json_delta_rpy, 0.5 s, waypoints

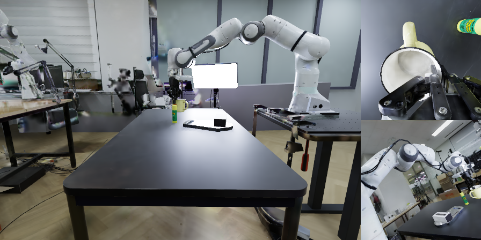R 742 -203 121, 0 1 -100, 63 77 0, 7. Camera 670 1098 289, 3 -97 -22, -100 -3 -1

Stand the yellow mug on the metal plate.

{"arm": {"position": {"x": -41.4, "y": 67.9, "z": 32.9}, "rotation": {"roll": -0.1, "pitch": 0.4, "yaw": -10.8}, "grip": 0.00}}
